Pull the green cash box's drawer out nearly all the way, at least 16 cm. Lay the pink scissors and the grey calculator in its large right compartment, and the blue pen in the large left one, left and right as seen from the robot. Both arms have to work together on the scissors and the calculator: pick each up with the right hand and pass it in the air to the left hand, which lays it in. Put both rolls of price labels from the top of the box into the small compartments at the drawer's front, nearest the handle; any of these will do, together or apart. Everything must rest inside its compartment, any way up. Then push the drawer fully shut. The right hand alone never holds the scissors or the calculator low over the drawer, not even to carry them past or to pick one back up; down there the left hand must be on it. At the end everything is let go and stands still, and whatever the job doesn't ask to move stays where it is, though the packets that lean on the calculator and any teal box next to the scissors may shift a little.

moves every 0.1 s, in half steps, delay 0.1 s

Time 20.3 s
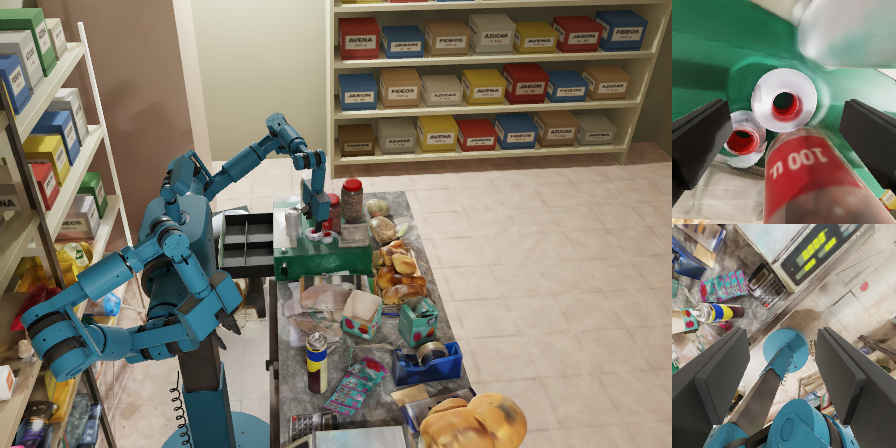C535 R436769517528596503439520423043e353719481 L479837728491599509457488589072e446762783

L498518502
L500514500
L500510500
L498510500
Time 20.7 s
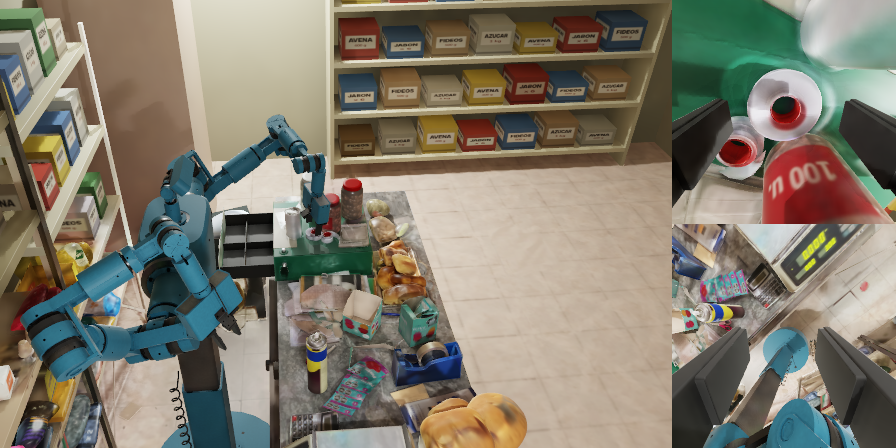C535 R436769517528596503439520423043e353719481 L479840728491599509457488589072e447763783

L498510500
L500510502
L500510502
L500510500
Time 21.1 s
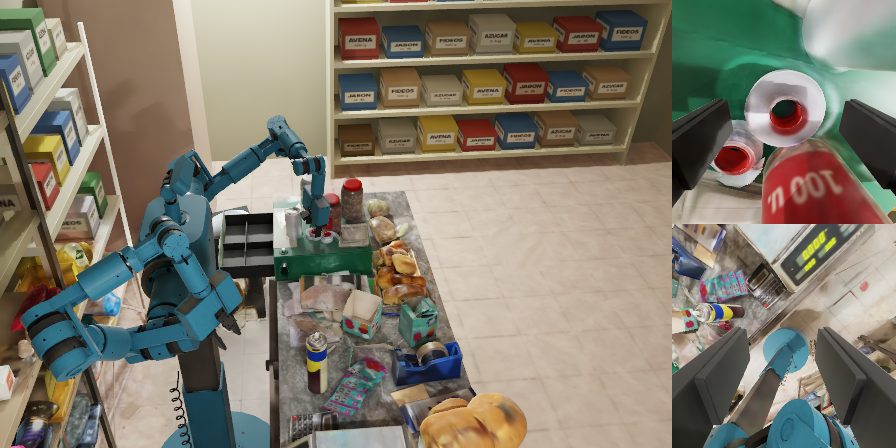C535 R436769517528596503439520423043e353719481 L479843728491599509457488589072e447765784

L500508500
L498508500
L498508500
L500506500
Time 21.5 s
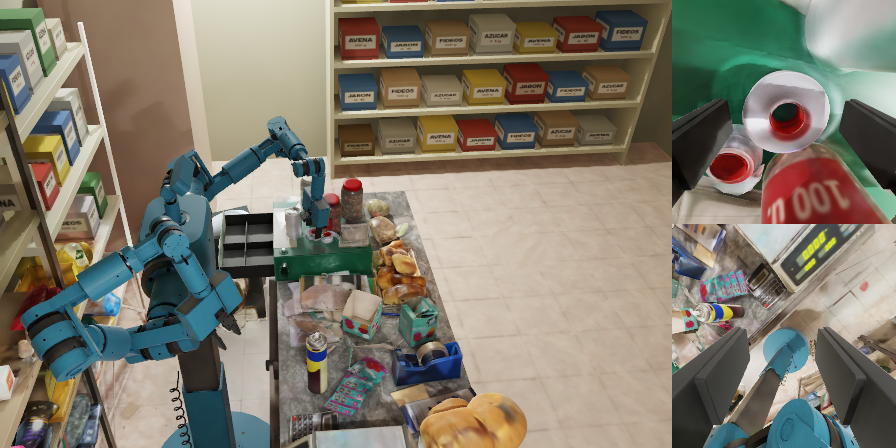C535 R436769517528596503439520423043e353719481 L479844728491599509457488589072e447766784

L500504500
L500504500
L500506500
L500506502
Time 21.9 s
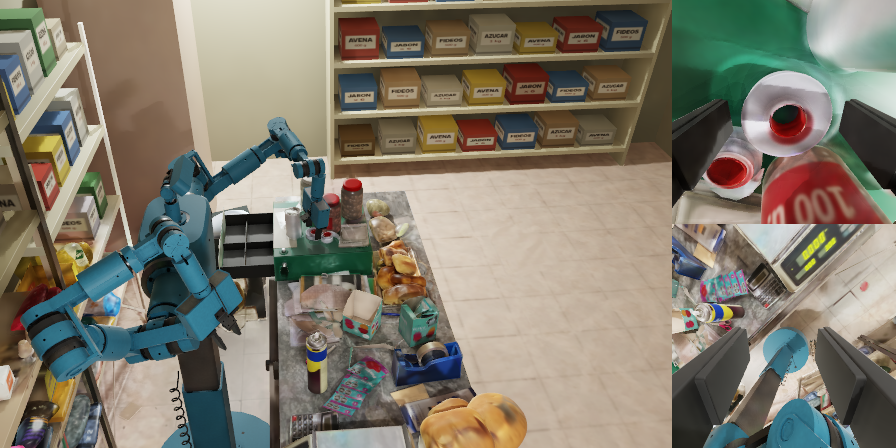C535 R436769517528596503439520423043e353719481 L479845728491599509457488589072e447766784

L500504502
L500504500
L500506500
L500506500
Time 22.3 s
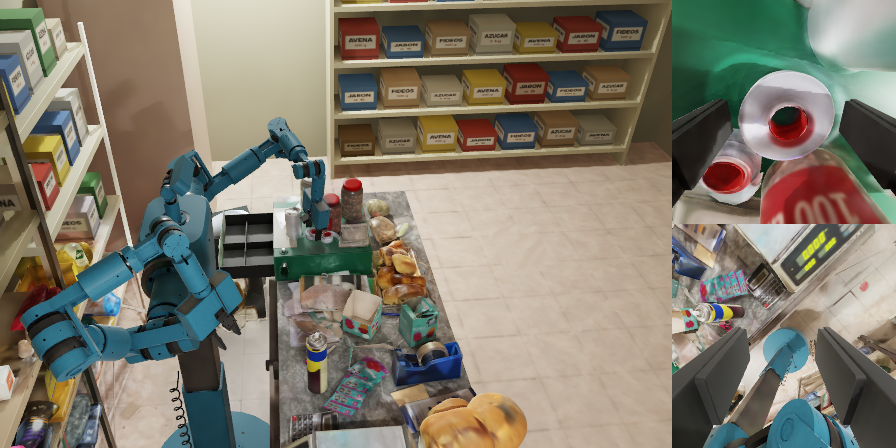C535 R436769517528596503439520423043e353719481 L479846728491599509457487589072e447767784

L498504500
L498504500
hold
hold
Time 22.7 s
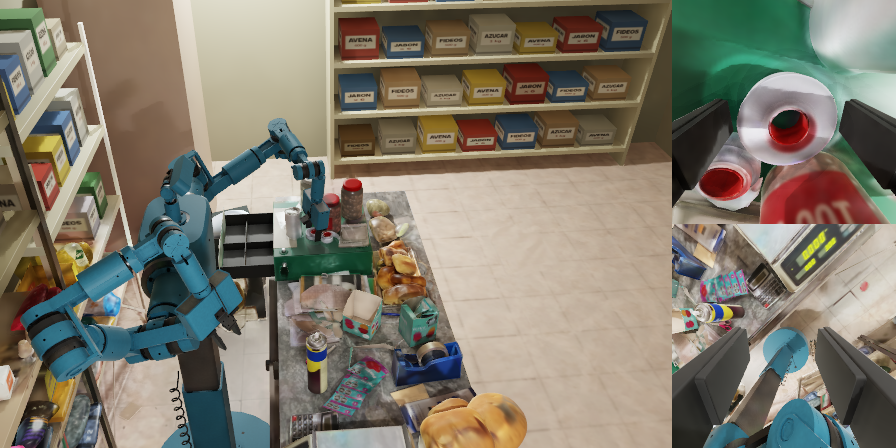C535 R436769517528596503439520423043e353719481 L479847728491599509457487589072e447767784

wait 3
L500500500500500500494
L500500500500500500494
L500502500500500500489
L500502500500500500489
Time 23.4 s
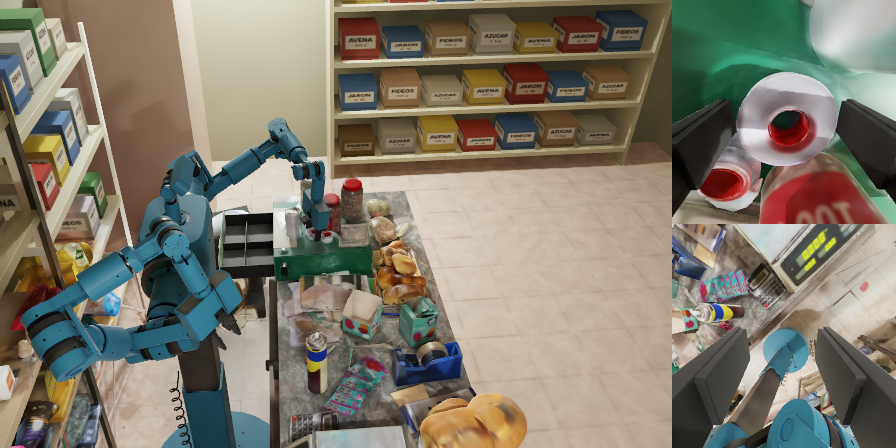C535 R436769517528596503439520423043e353719481 L479847728491599509457487589065e447767784

L500500500500500500489
L500500500500500500489
L500500500500500500494
L500500500500500500494
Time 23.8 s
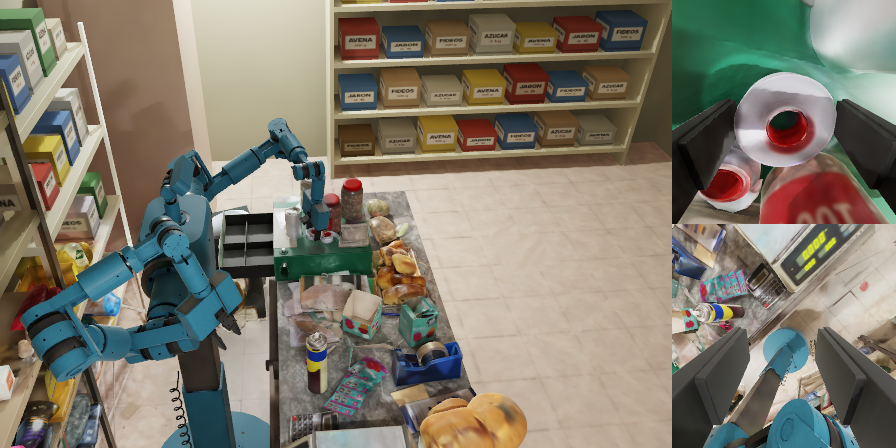C535 R436769517528596503439520423043e353719481 L479847728491599509457487589062e447767784

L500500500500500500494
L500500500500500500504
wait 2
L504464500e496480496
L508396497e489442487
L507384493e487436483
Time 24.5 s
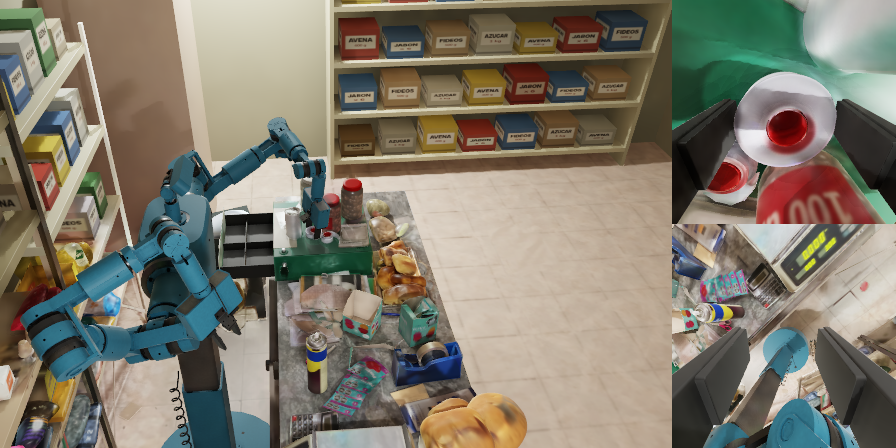C535 R436769517528596503439520423043e353719481 L479846729490599510456487589062e447766784

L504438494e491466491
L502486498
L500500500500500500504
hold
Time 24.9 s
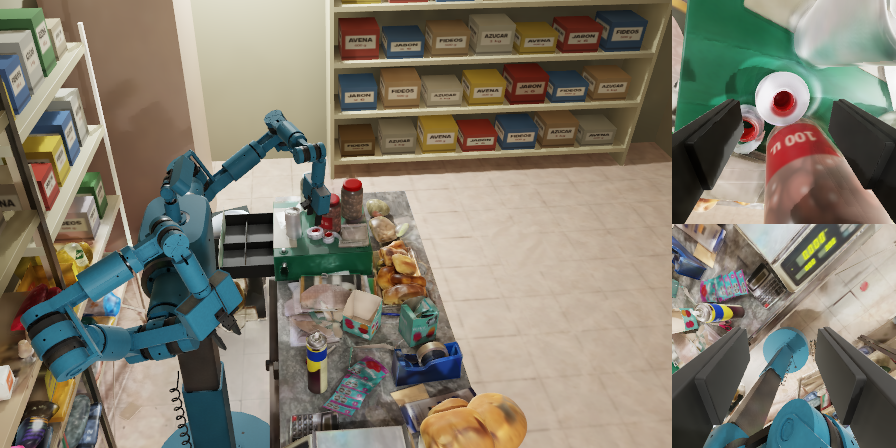C535 R436769517528596503439520423043e353719481 L480830728491599509456488589057e445758782

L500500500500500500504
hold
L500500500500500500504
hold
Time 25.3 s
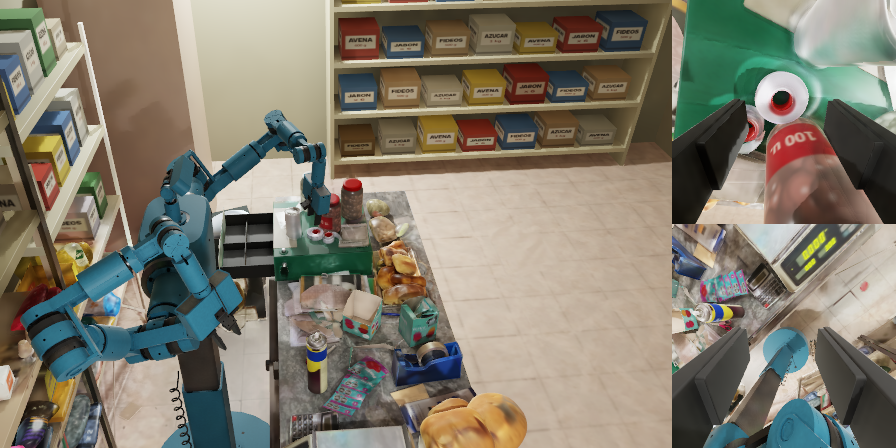C535 R436769517528596503439520423043e353719481 L480830728491599509456488589050e445758782

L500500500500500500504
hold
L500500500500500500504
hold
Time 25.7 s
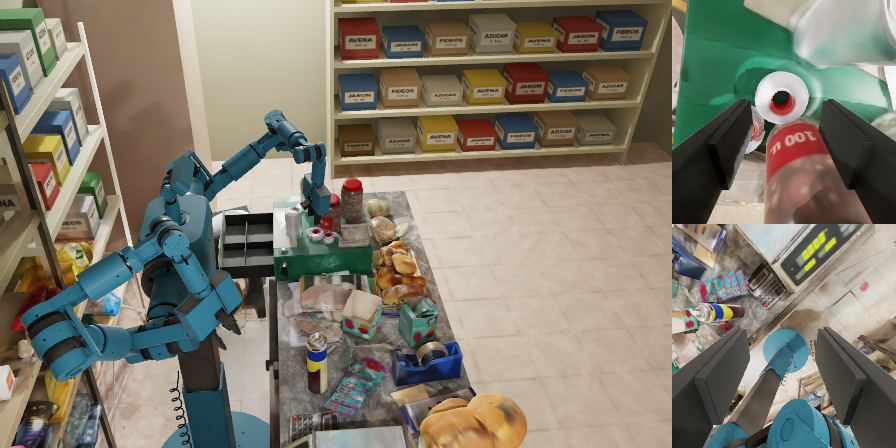C535 R436769517528596503439520423043e353719481 L480830728491599509456488589043e445758782

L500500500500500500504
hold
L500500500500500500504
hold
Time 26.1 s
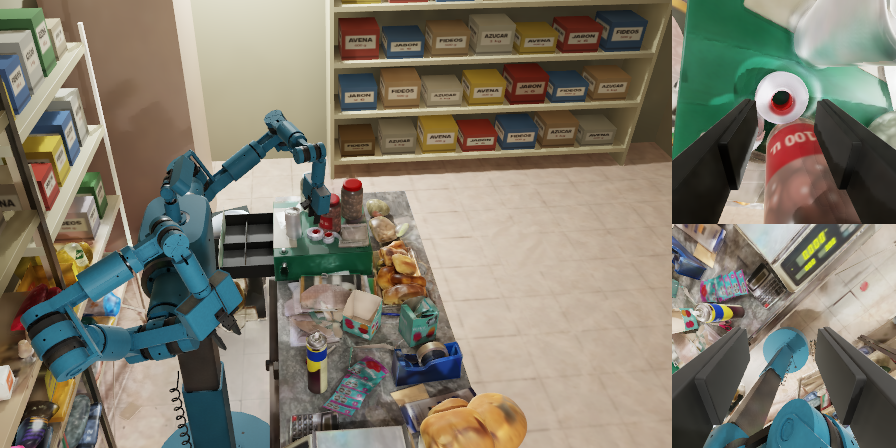C535 R436769517528596503439520423043e353719481 L480830728491599509456488589036e445758782

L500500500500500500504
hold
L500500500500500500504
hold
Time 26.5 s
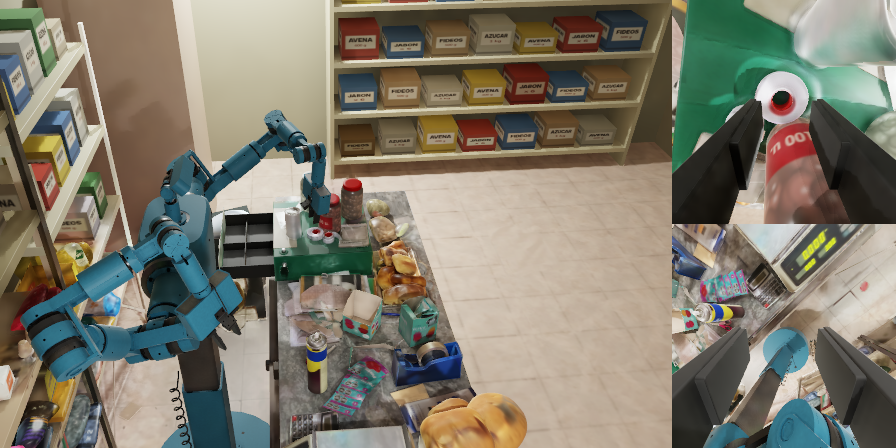C535 R436769517528596503439520423043e353719481 L480830728491599509456488589030e445758782

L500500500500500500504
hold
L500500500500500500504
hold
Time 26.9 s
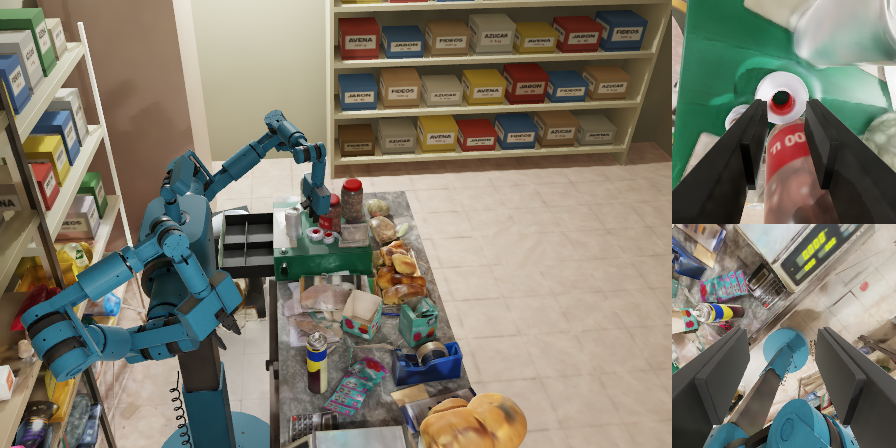C535 R436769517528596503439520423043e353719481 L480830728491599509456488589023e445758782

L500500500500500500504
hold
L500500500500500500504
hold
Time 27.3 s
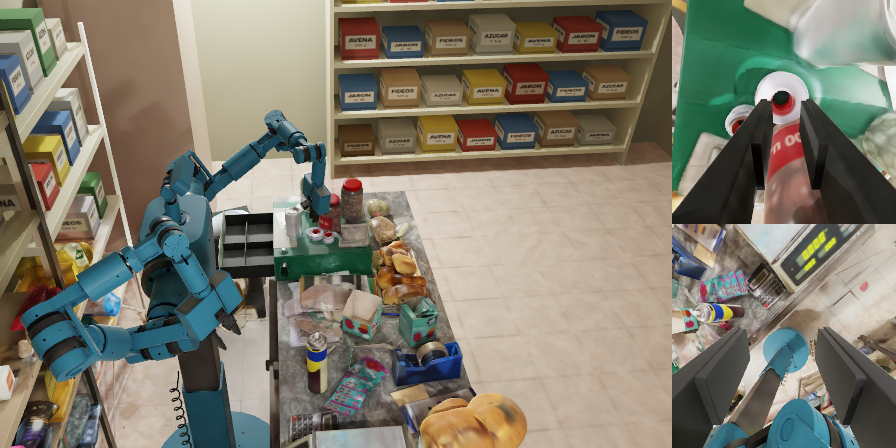C535 R436769517528596503439520423043e353719481 L480830728491599509456488589017e445758782

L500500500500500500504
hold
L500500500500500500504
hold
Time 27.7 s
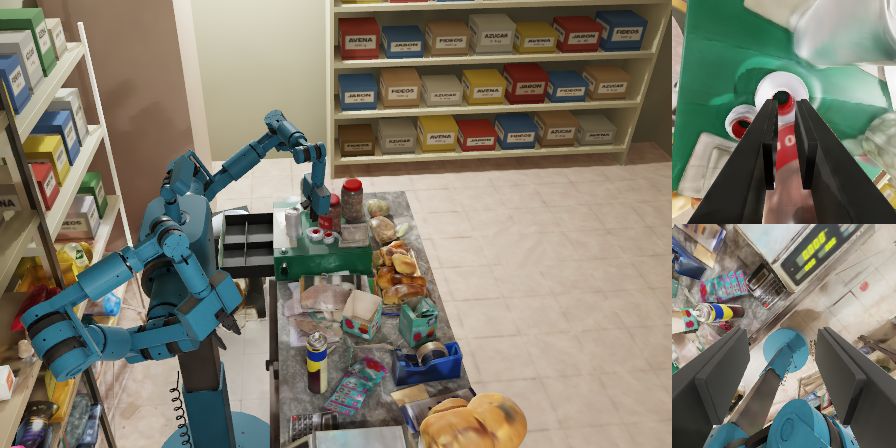C535 R436769517528596503439520423043e353719481 L480830728491599509456488589011e445758782

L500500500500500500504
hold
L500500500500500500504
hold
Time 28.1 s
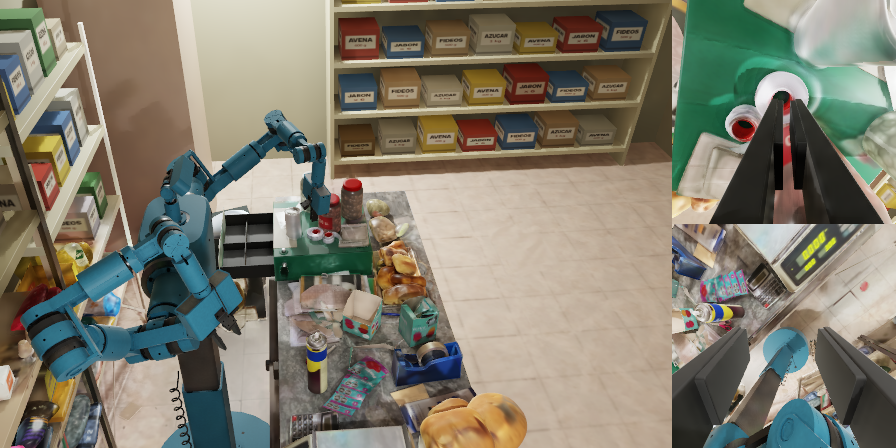C535 R436769517528596503439520423043e353719481 L480830728491599509456488589003e445758782

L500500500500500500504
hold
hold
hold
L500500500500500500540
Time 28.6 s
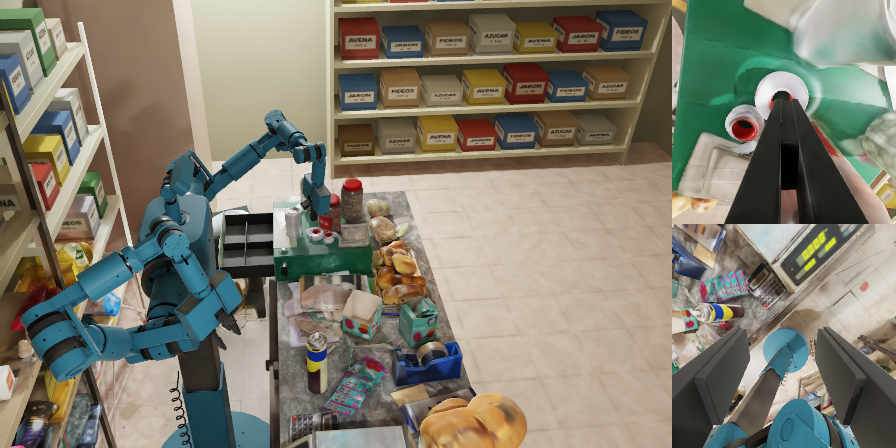C535 R436769517528596503439520423043e353719481 L480830728491599509456488589000e445758782

L500500500500500500540
L500500498500500500540
L500500500500500500540
L500500500500500500530
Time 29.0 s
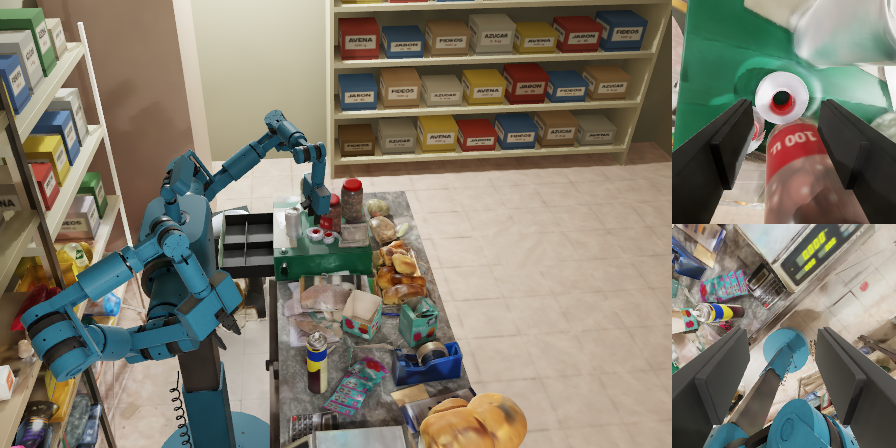C535 R436769517528596503439520423043e353719481 L480830727491599509456488589050e446758782

L500500500500500500514
hold
hold
hold
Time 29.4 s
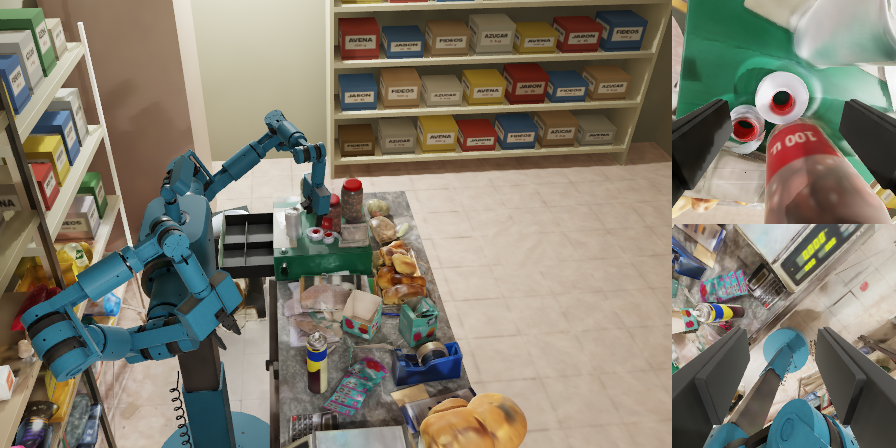C535 R436769517528596503439520423043e353719481 L480830727491599509456488589072e446758782

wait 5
L500512500498500498500
L502524502499502494500
L502528502499502494500
L500522502498500496500
L498522502
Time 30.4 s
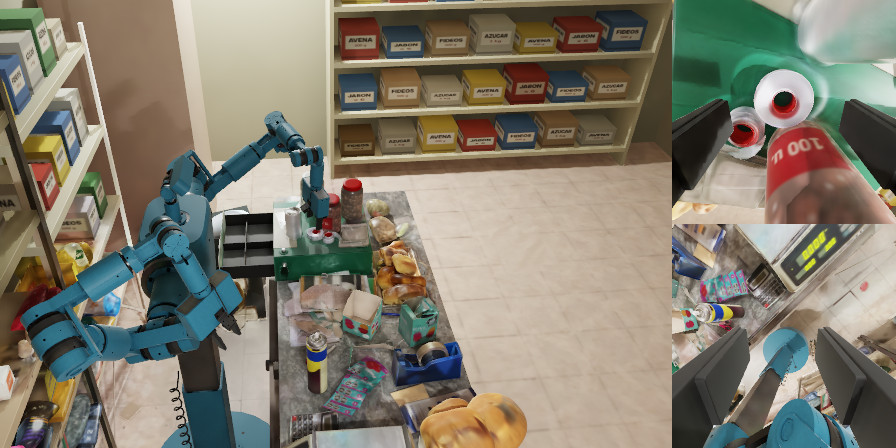C535 R436769517528596503439520423043e353719481 L480834728494599508457490590072e445760784

L498524502
L498522502
L498520502
L500518500
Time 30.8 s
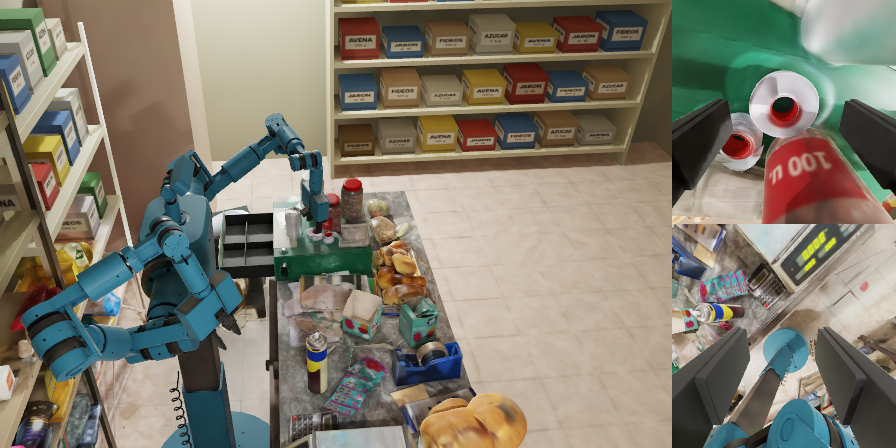C535 R436769517528596503439520423043e353719481 L480839728495600508457491590072e445763785

L500516500
L498514500
L498514500
L500512500
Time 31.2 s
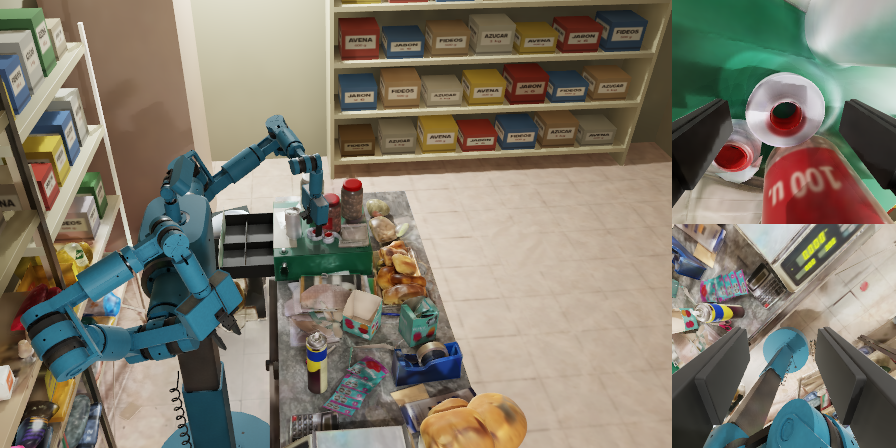C535 R436769517528596503439520423043e353719481 L480842728495600508457491590072e446765786

L500512502
L498508502
L500506500
L500508500
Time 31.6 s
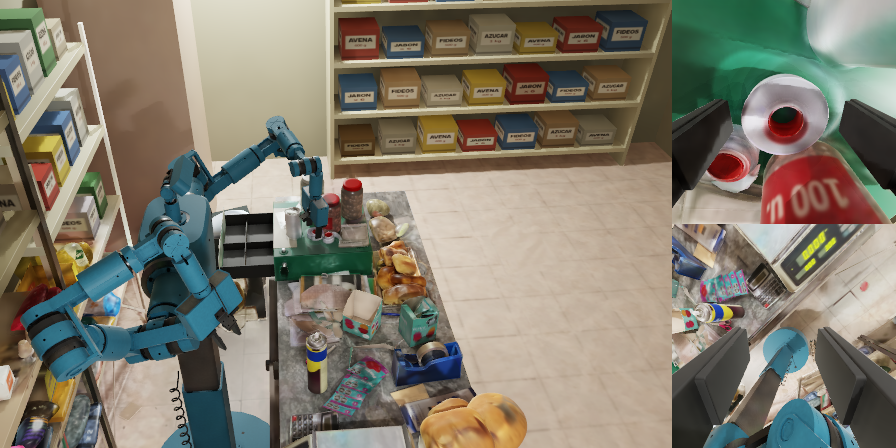C535 R436769517528596503439520423043e353719481 L479844728495600508457490590072e446766786

L500508500
L500506500e504516502
L500506500e504518502
L500506500
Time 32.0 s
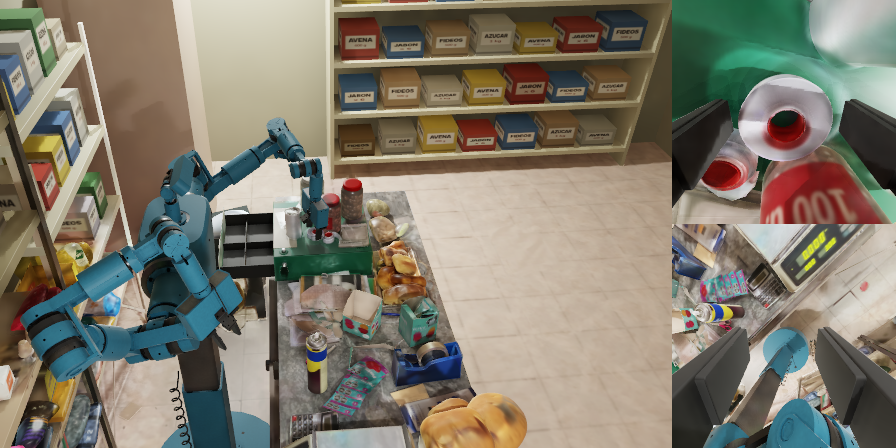C535 R436769517528596503439520423043e353719481 L479846728495600508457490590072e446768786

L500506502
L500506500
L502504500
L502504500
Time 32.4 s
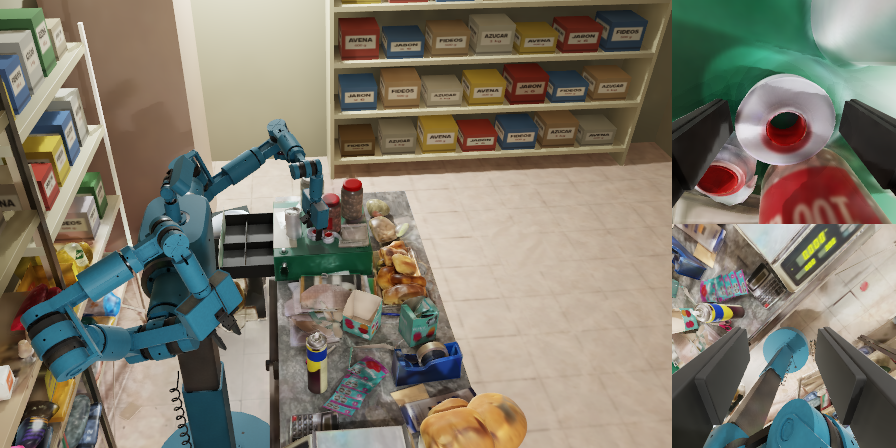C535 R436769517528596503439520423043e353719481 L480847729495600508456490589072e446769787

L500506500
L500506500
L500504500
L500504502
